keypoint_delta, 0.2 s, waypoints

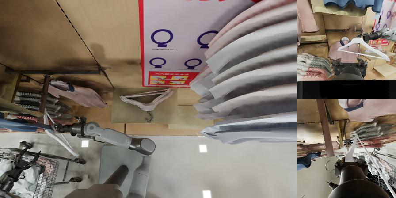R -639 931 61, -99 14 5, 13 98 -14, 44. L -756 1002 -76, 34 28 90, 94 -1 -35, 89. Camera 1250, 0 97 26, 100 0 0

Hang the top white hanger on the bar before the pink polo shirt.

R499494502506542494495456507
